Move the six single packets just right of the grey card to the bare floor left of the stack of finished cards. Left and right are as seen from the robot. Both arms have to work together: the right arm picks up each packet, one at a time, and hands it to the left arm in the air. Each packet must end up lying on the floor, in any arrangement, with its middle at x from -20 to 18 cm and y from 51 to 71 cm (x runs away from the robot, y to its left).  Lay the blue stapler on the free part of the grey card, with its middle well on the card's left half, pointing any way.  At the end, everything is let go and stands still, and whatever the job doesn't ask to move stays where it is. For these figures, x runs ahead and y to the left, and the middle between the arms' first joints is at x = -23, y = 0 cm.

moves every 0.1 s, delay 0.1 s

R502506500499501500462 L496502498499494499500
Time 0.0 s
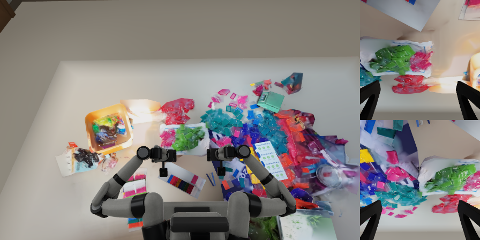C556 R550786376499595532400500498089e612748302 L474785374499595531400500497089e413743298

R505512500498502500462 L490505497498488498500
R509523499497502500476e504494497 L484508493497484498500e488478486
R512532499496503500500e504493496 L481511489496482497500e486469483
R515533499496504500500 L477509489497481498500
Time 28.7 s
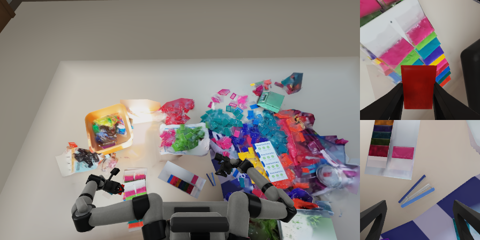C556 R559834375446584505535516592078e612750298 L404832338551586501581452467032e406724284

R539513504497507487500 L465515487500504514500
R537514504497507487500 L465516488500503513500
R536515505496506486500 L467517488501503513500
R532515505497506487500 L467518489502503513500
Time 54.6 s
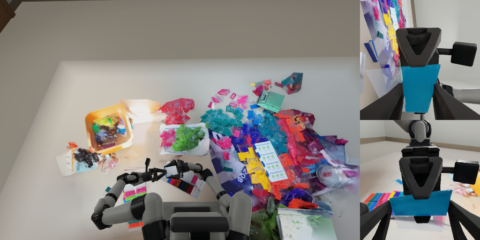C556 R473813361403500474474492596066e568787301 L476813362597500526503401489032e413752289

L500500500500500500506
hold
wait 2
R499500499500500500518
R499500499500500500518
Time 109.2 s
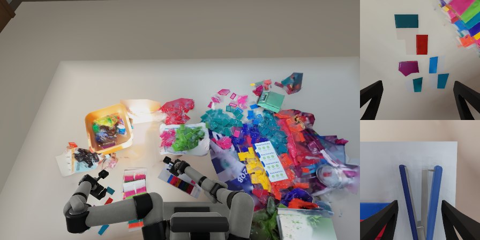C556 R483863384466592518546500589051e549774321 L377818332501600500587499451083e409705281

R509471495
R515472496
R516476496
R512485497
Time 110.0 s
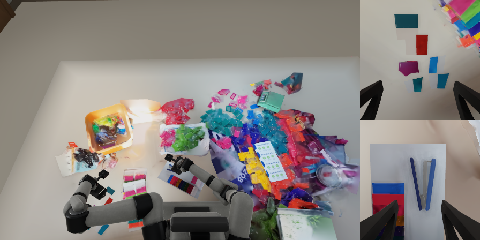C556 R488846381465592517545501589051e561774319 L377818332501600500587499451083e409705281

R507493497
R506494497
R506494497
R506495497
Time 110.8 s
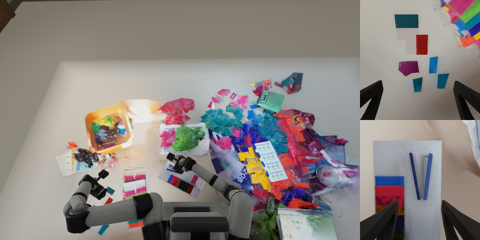C556 R490842381465592517546501589051e565773319 L377818332501600500587499451083e409705281

R502500498
R502500498
hold
hold
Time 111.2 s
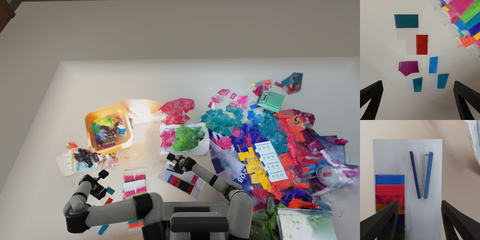C556 R491842380466592517546501589051e565773319 L377818332501600500587499451083e409705281

hold
hold
hold
hold
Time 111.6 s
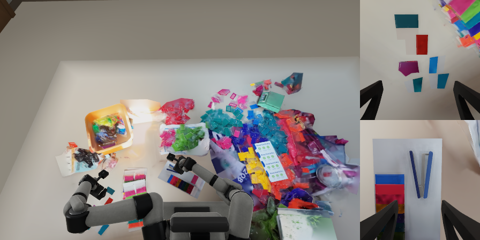C556 R491842380466592517546501589051e565773319 L377818332501600500587499451083e409705281

hold
hold
hold
hold
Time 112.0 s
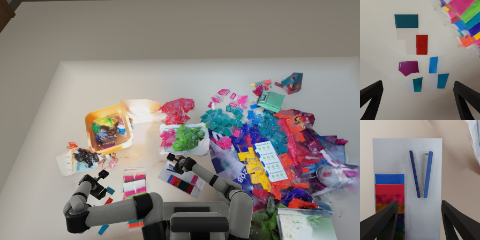C556 R491842380466592517546501589051e565773319 L377818332501600500587499451083e409705281

hold
hold
hold
hold
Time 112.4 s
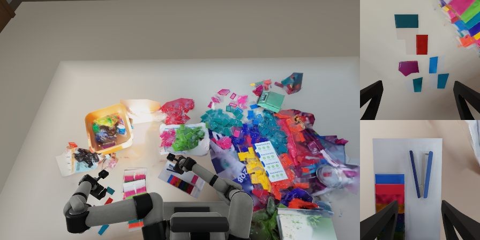C556 R491842380466592517545501589051e565773319 L377818332501600500587499451083e409705281

done
